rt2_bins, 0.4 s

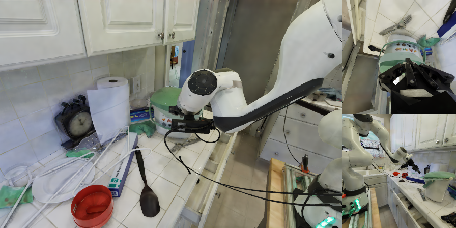R 567 -29 214, 39 -60 -70, 84 54 1, 3. Camera 313 559 586, 40 -77 -50, -86 -50 7

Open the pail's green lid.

0 137 130 125 123 125 120 255
